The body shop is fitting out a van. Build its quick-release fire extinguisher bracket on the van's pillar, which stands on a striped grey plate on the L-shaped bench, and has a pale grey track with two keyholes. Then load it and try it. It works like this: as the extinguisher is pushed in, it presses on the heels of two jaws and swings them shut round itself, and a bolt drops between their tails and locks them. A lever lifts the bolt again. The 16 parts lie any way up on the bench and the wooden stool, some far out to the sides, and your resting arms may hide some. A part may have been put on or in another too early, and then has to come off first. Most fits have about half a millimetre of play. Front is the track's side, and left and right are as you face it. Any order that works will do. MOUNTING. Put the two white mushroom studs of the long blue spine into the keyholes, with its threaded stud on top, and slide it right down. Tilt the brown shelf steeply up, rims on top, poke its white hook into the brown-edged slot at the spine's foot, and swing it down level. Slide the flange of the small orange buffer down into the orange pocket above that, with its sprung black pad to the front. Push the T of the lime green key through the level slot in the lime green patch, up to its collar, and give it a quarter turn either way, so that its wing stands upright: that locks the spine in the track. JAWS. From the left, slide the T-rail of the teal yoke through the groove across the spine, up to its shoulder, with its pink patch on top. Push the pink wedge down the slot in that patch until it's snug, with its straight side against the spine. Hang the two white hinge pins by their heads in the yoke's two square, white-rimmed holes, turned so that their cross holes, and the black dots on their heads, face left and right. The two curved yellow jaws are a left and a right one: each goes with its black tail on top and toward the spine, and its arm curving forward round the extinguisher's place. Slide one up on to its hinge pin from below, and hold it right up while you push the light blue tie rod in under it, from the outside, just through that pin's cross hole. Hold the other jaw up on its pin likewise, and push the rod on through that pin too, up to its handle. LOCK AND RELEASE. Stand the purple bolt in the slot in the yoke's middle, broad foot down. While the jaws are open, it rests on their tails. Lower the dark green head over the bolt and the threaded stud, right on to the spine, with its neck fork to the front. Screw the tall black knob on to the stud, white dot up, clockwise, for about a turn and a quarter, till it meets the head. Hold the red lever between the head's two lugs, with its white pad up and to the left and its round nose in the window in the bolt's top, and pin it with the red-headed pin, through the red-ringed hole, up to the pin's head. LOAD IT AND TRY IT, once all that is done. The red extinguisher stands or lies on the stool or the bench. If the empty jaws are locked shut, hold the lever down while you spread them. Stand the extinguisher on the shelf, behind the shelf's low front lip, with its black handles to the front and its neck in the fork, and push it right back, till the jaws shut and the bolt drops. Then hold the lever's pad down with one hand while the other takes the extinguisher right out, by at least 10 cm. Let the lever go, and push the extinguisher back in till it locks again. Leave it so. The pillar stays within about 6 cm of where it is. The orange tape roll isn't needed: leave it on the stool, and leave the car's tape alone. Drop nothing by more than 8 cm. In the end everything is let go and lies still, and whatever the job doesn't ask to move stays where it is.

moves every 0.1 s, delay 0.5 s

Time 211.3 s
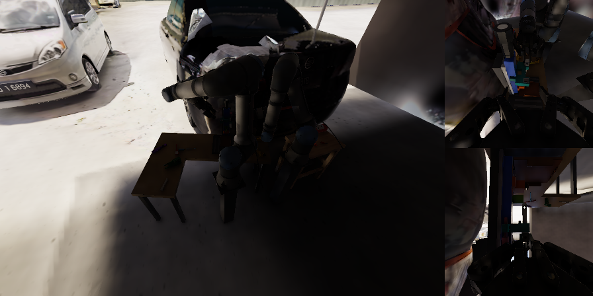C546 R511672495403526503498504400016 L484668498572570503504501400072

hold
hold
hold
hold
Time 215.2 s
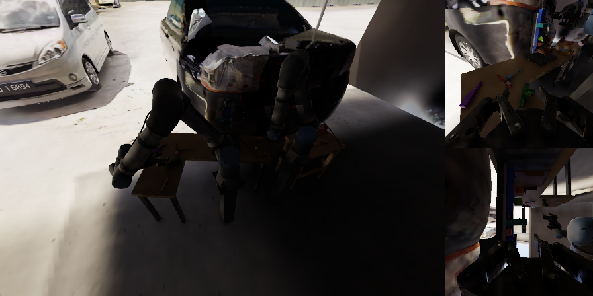C546 R524668494403526503498503400041 L399708430553543573581498442072

L506521449504486499500
L506516463503490500500
L504510478502493500500
L502505490501497500500
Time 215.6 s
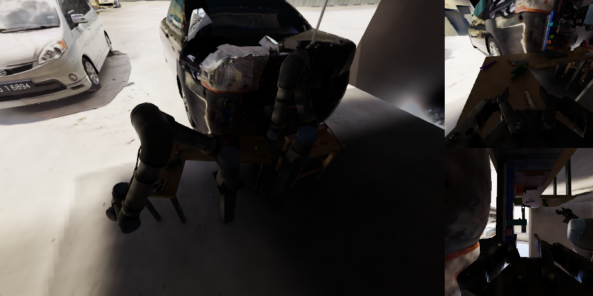C546 R524668494404526503498503400041 L394722397530534589595499469072

L500502497
hold
hold
hold
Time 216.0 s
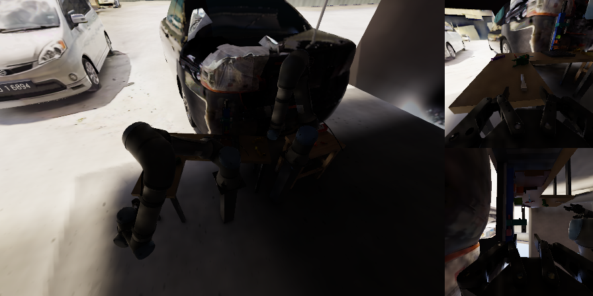C546 R524668494404526503498503400041 L396729378514528595599499486072

hold
L502505515
L505513540
L507516551
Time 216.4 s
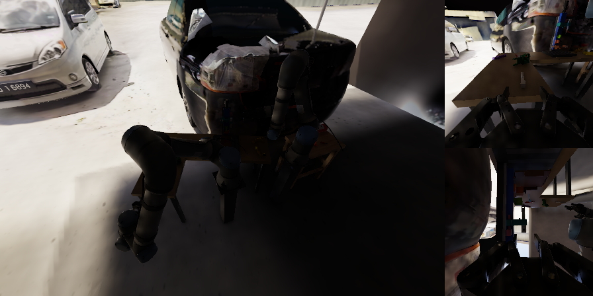C546 R524668494404526503498503400041 L396730378513528595599499486072

L505509532
L501502509
hold
hold
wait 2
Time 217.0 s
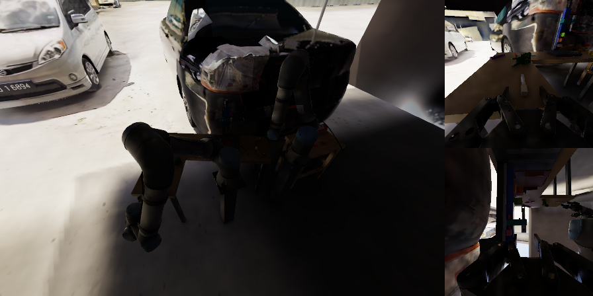C546 R524668494404526503498503400041 L398734390514528595599498486072

L500499500500501500460
L500499500500501500460
L500500500500501500460
L500500500500500500460
L500500500500500500461
L500500500500500500469
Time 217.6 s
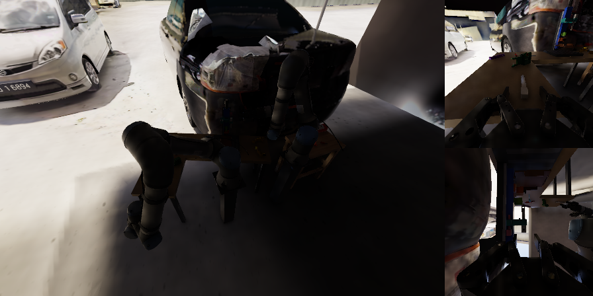C546 R524668494404526503498503400041 L398734391514528595599499486072

L500500500500500500482
L500500500500500500484
L500500500500500500484
L500500500500500500484
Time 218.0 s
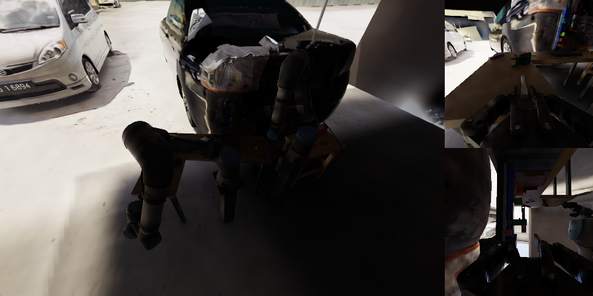C546 R524668494404526503498503400041 L398734391514528595599498486025

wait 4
L500488500
L500476500499501500490
L500466500
L501467500
L501479501
L501491501
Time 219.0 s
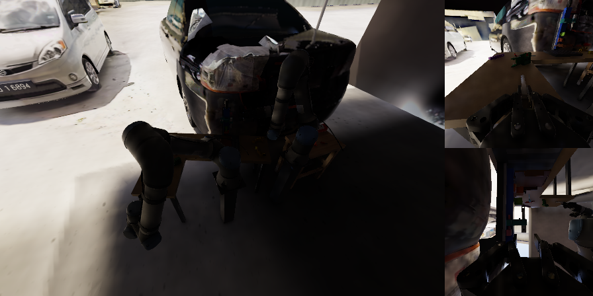C546 R524668494404526503498503400041 L398734391514528595599499486016

hold
hold
L500498503500501501490
L499493510499505503490
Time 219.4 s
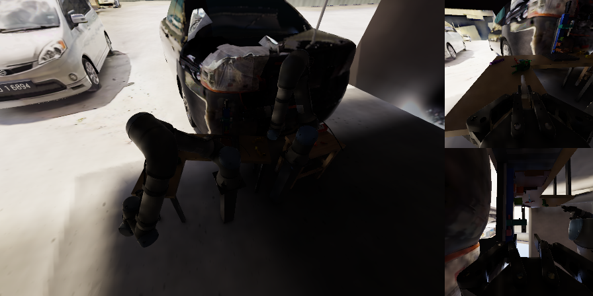C546 R524668494404526503498503400041 L398723391515529595599499485016

L499486521496510507490
L500478533494516511490
L502471545492520515490
L505465555492525518490
L510460564491529521490
L517456571492534523490
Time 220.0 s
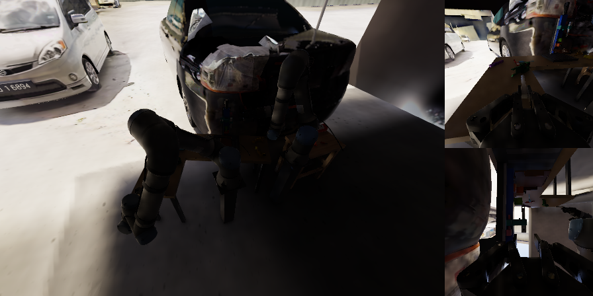C546 R524668494404526503498503400041 L398720394519531593598501480016

L525453577492537526490
L534450580494539528490
L544448580495540529490
L554446578497542529490
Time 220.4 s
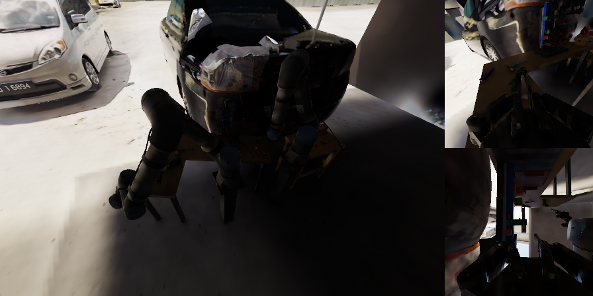C546 R524668494404526503498503400041 L399710410534544583588516456016

L562446573499543530490
L569447567501543530490
L575449558502542529490
L578451549503541527490
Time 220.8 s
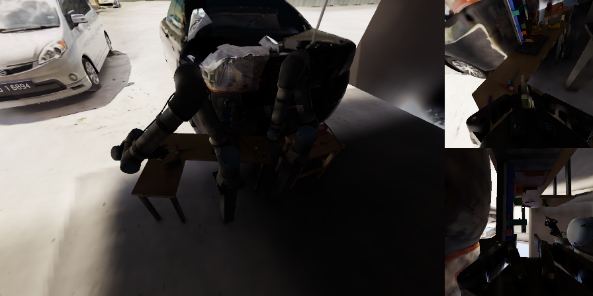C546 R524668494404526503498503400041 L408693438549565558550533420016

L579454539505539526490
L576458529506536524490
L572462520507533522490
L565466513506529519490
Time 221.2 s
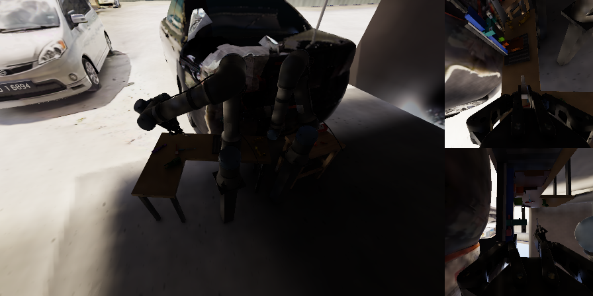C546 R524668494404526503498503400041 L431673464545584531488539409016

L557472507506525516490
L546478503505520512490
L533484500504515509490
L520490500503509505490
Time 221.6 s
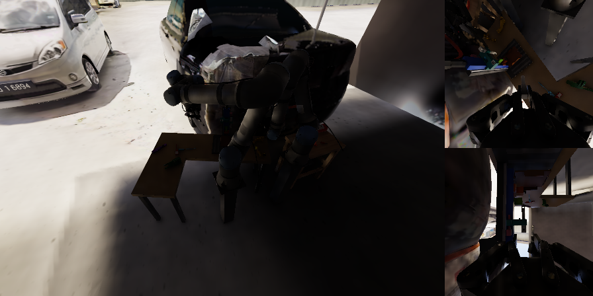C546 R524668494404526503498503400041 L459657478527595518436532430016

L509496500501504503490
L502499500
hold
hold
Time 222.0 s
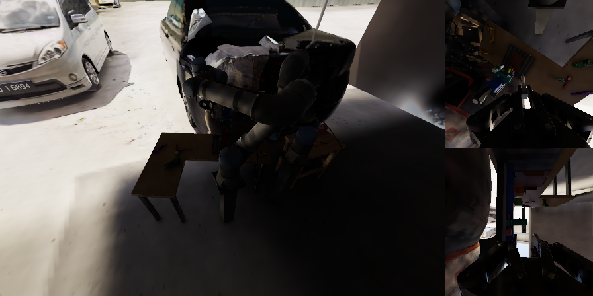C546 R524668494404526503498503400041 L480646481513597519412520457016

hold
L502503505501503502490
L508512515503512506490
L519522527506524511490
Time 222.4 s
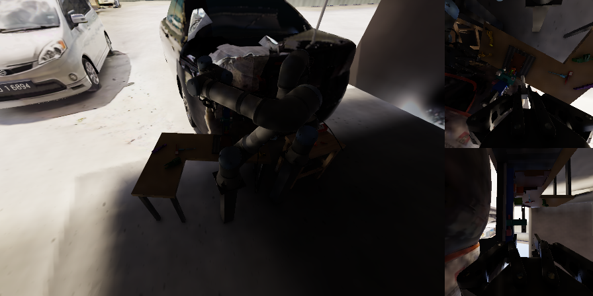C546 R524668494404526503498503400041 L483645481511597520410518461016

L528528532507531514490
L531526530508530514490
L524518521506521510490
L513509510503510505490
L504503502
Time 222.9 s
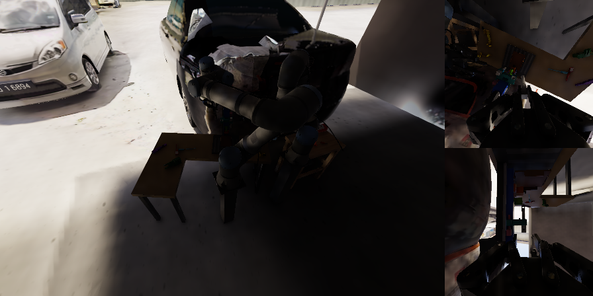C546 R524668494404526503498503400041 L485648485507597522405513473016

hold
hold
hold
hold
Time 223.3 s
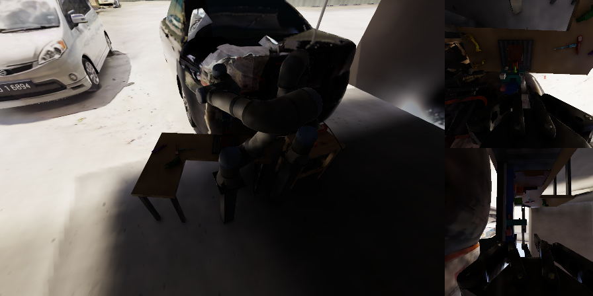C546 R524668494404526503498503400041 L494655493501596528400501502016

L500501500
L500503499499499500490
L500504499
L501503499
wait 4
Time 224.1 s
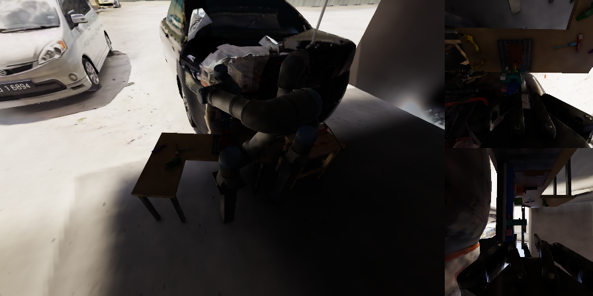C546 R524668494404526503498503400041 L494656493501596527400500502016

L500501500
L500502500
L500503500
L500503500
L500503500
hold
L500502500
L500502500
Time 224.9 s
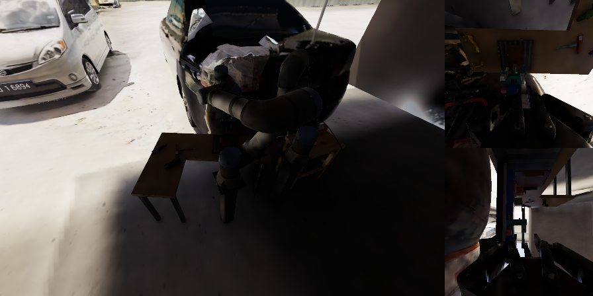C546 R524668494404526503498503400041 L494657493501596527400500502016

L500502500
L500502501
L500502501
L500503500
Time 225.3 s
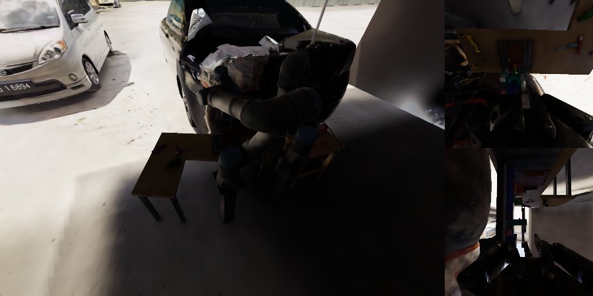C546 R524668494404526503498503400041 L494658493501596527400500502016

L500503500
L500503500
L499503500
L500502500
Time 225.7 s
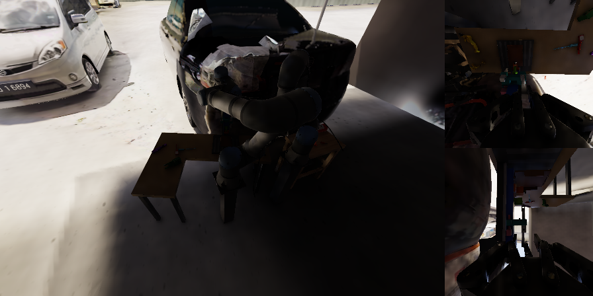C546 R524668494404526503498503400041 L494658493501596527400500502016

L500502500
L500502501
L500503500
L500503500
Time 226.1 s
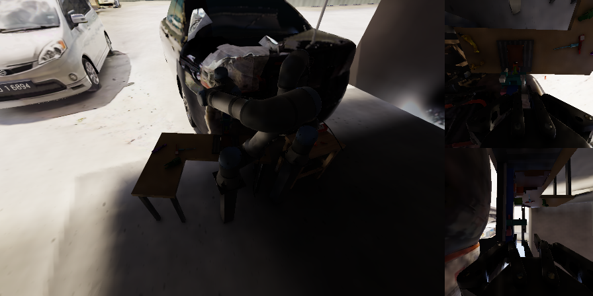C546 R524668494404526503498503400041 L494659493501596527400500502016

L500503500
L500502501
L500503500
L500503500
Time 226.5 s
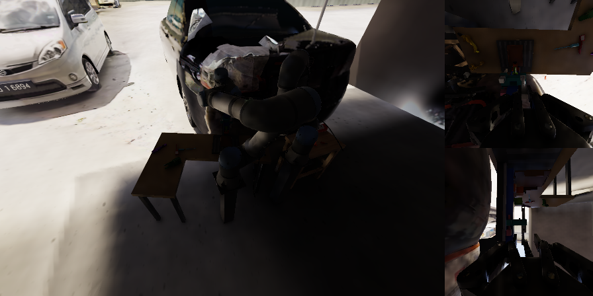C546 R524668494404526503498503400041 L494660494501596527400500502016

L500503500
L499502501
L500503500
L500503500
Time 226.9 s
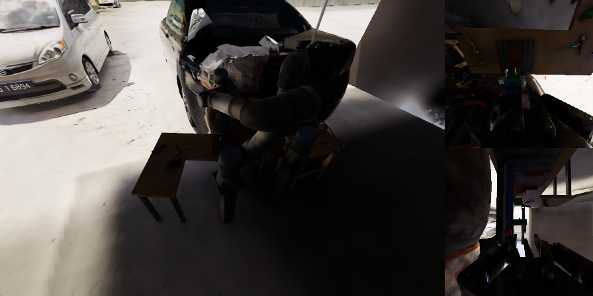C546 R524668494404526503498503400041 L494661494501596527400500502016

L500503500
L499502501
L500503500
L500503500
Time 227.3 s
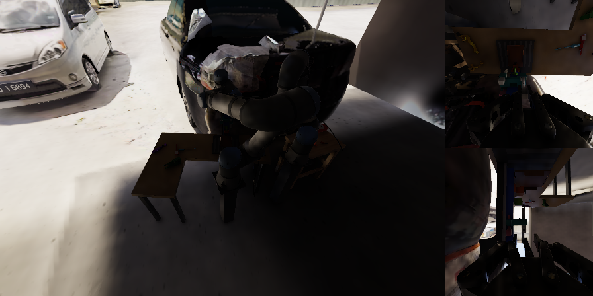C546 R524668494404526503498503400041 L494662494501596527400500502016

L500503500
L500502501
L500503500
L500503500
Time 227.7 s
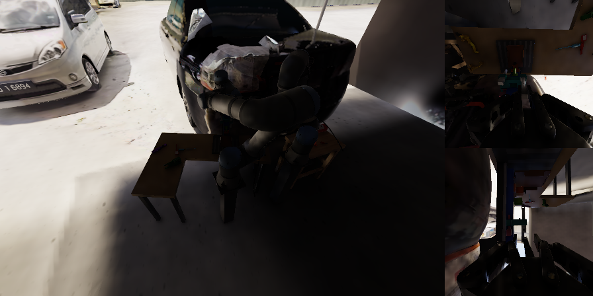C546 R524668494404526503498503400041 L494663494501596527400500502016

L500503500
L500503501
L500503500
L500503500
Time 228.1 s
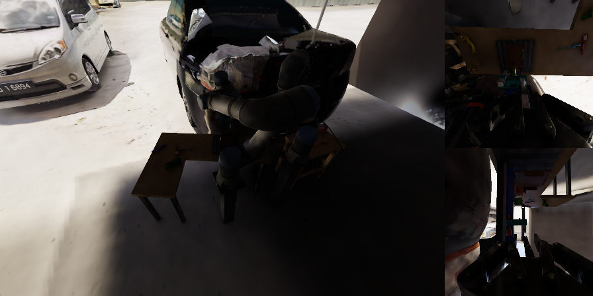C546 R524668494404526503498503400041 L494664494501596527400500502016

L500502500
L500502501
L500503501
L500503500
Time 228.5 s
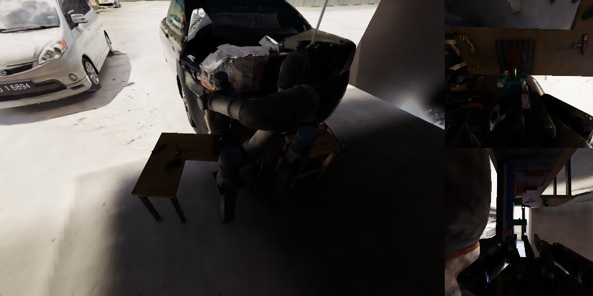C546 R524668494404526503498503400041 L494665494501596527400500502016

L500503500
L500503500
L500503501
L500503500
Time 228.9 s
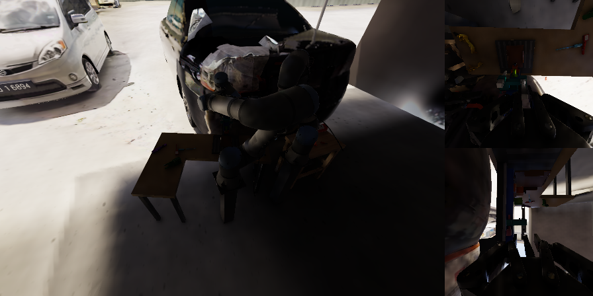C546 R524668494404526503498503400041 L494666494501596527400500502016

L500503500
L500503500
L500502501
L500502501
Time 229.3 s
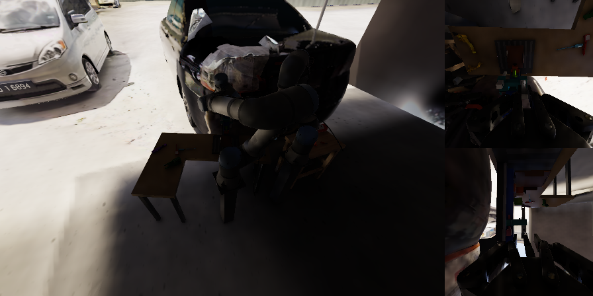C546 R524668494404526503498503400041 L494667494501596527400500502016

L500502500
L500503500
L500503500
L500503501
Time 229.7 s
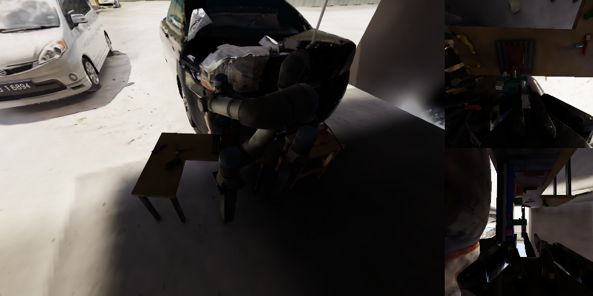C546 R524668494404526503498503400041 L494668494501596527400500502016

L500503500
L500503500
L500502500
L500502501
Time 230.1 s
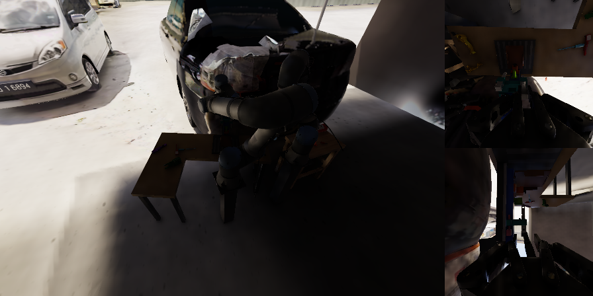C546 R524668494404526503498503400041 L494669494501596527400500502016

hold
L500502500
L500502500
L500502500
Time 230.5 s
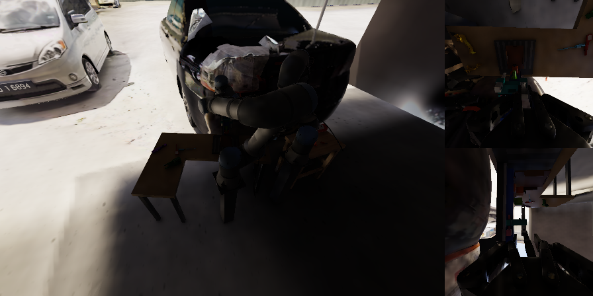C546 R524668494404526503498503400041 L494670494501596527400500502016

L500502500
L500502500
L500502500
L499502501
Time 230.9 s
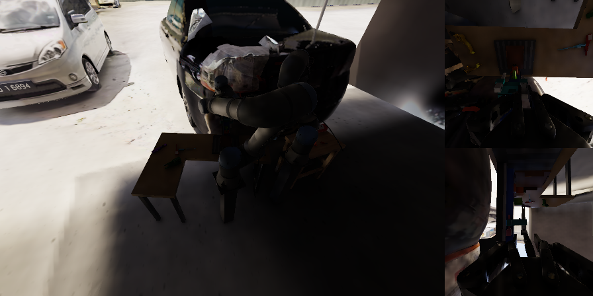C546 R524668494404526503498503400041 L494671494501596527400500502016

L500503501
L500503500
L500503500
L500502500
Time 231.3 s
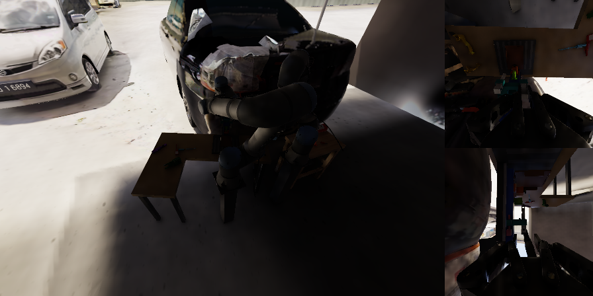C546 R524668494404526503498503400041 L494671494501596527400500502016

L500502501
L500503500
L500503500
L500503500
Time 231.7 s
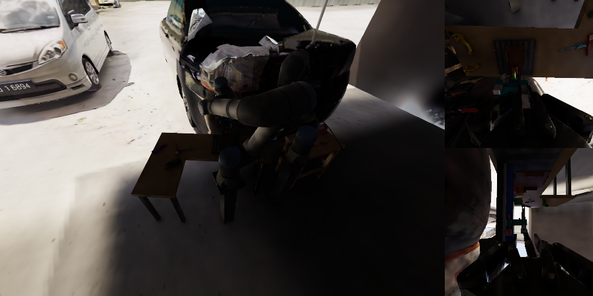C546 R524668494404526503498503400041 L494672494501596527400500502016

L500503501
L500503500
L500503500
L500502500
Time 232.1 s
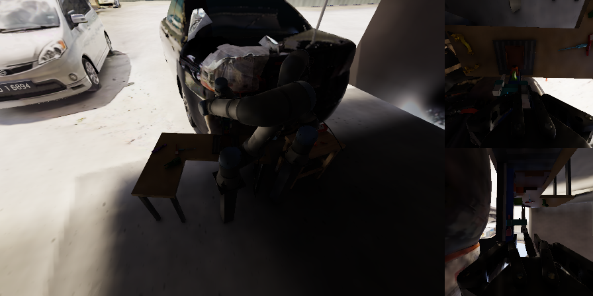C546 R524668494404526503498503400041 L494673494501596527400500502016

L499502501
L500502500
L500503500
hold
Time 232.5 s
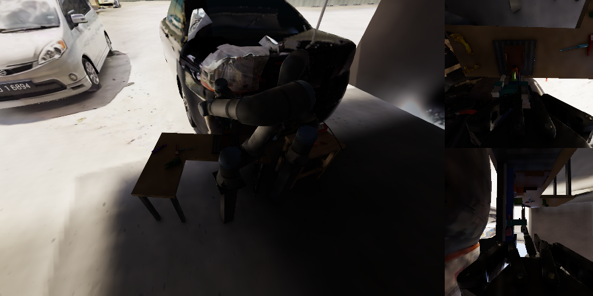C546 R524668494404526503498503400041 L494674494501596527400500502016

L500502501
L500502500
L500502500
L500500500
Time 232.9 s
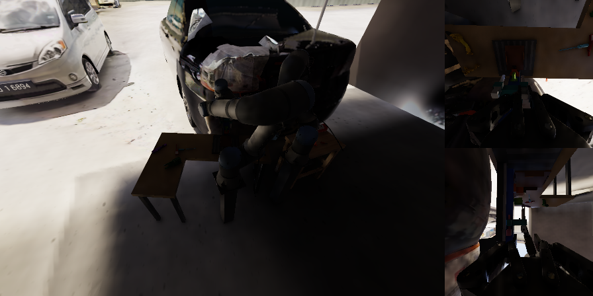C546 R524668494404526503498503400041 L494675494501596527400500502016

hold
L500499499
hold
hold
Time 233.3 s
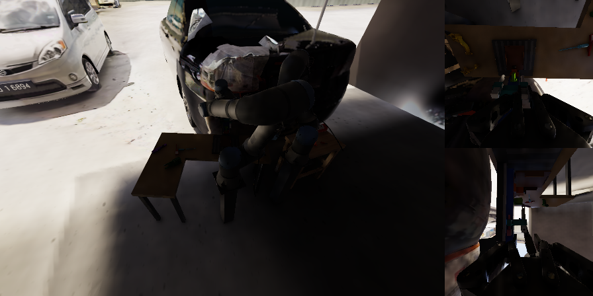C546 R524668494404526503498503400041 L494675494500596527400500502016

hold
hold
L500500500500500500526
L500500500500500501526
L500500500500500501526
